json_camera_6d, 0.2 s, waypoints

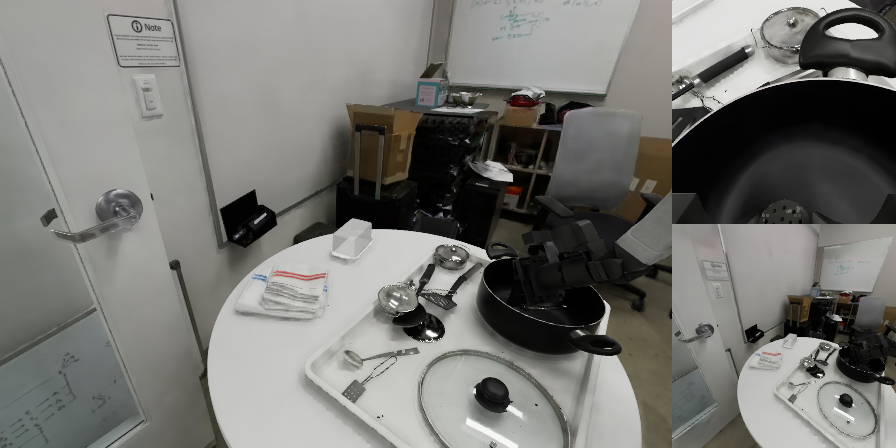R 428 186 790, -34 31 89, 93 -2 37, 43. Camera 579, 1 -89 -46
{"arm": {"position": [0.428, 0.186, 0.790], "rotation": [-0.134, -0.949, 0.285, 0.930, -0.021, 0.368], "gripper": 0.043}}

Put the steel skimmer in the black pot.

{"arm": {"position": [0.432, 0.217, 0.791], "rotation": [-0.153, -0.935, 0.319, 0.929, -0.026, 0.369], "gripper": 0.001}}
